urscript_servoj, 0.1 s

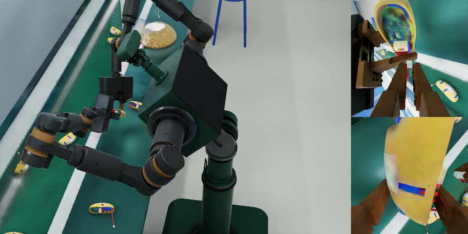R joints 78 79 137 116 130 -19 106, 439 -73 158, -7 50 -86, 64 69 34, 37. L joints -81 75 37 -123 5 1 -16, 455 -29 186, 2 -79 -61, 14 61 -78, 5. Base. Camera -48 1417 1331, 13 -78 -61, -99 -16 0
servoj([1.3599, 1.3773, 2.3963, 2.0306, 2.2760, -0.3250, 1.8500]) # right
rq_move(124) # right
servoj([-1.4128, 1.3048, 0.6530, -2.1457, 0.0876, 0.0185, -0.2836]) # left
rq_move(237) # left
set_base([0.000, 0.000, 0.0000])

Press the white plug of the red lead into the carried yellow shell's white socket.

servoj([1.3622, 1.3773, 2.3946, 2.0311, 2.2765, -0.3265, 1.8517]) # right
rq_move(149) # right
servoj([-1.4120, 1.3048, 0.6486, -2.1533, 0.0759, 0.0359, -0.2981]) # left
rq_move(247) # left
